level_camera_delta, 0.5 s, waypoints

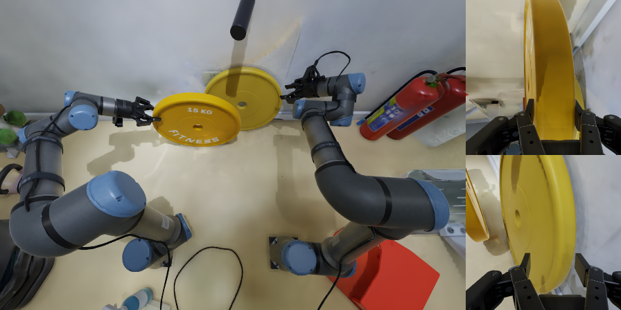R 241 704 631, -67 61 42, 45 -12 89, 58. L -353 715 515, 77 59 22, -21 -9 97, 48. Camera 1026, -1 92 40, 100 1 0

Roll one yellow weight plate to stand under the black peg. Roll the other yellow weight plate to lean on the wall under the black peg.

R571445444500500500525 L524482501501500507460
